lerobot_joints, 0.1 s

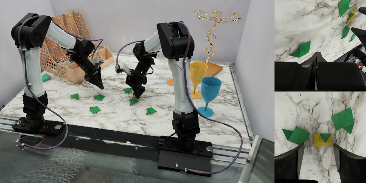R joints 34 113 76 -41 -22 -65, 308 -58 32, -6 44 -90, 98 18 2, 62. L joints -16 100 57 -27 33 -29, 285 116 57, 11 -60 -80, 9 -79 60, 0. Camera -641 -243 687, 81 16 -56, 19 -98 0
{"right_j1.pos": 33.6, "right_j2.pos": 112.8, "right_j3.pos": 76.0, "right_j4.pos": -40.7, "right_j5.pos": -22.4, "right_j6.pos": -65.1, "right_grip.pos": 71, "left_j1.pos": -16.1, "left_j2.pos": 100.1, "left_j3.pos": 57.2, "left_j4.pos": -27.4, "left_j5.pos": 33.1, "left_j6.pos": -29.4, "left_grip.pos": 0}

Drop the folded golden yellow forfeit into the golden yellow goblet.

{"right_j1.pos": 33.8, "right_j2.pos": 112.1, "right_j3.pos": 77.3, "right_j4.pos": -41.1, "right_j5.pos": -21.6, "right_j6.pos": -65.6, "right_grip.pos": 70, "left_j1.pos": -15.2, "left_j2.pos": 97.5, "left_j3.pos": 55.9, "left_j4.pos": -29.2, "left_j5.pos": 35.6, "left_j6.pos": -28.7, "left_grip.pos": 0}
